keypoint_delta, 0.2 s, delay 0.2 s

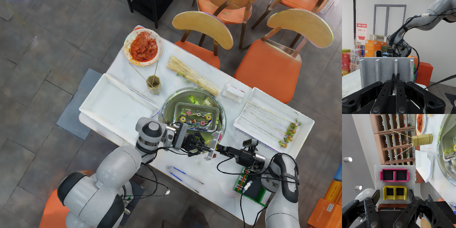R 208 1195 7, -93 -4 35, -8 99 -9, 76. L 171 1191 -4, 94 5 -35, -34 -12 -93, 7. Camera 1475, 0 99 14, 100 0 0

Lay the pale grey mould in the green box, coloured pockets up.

R501500500500505500501496500 L500500500502500505499499496
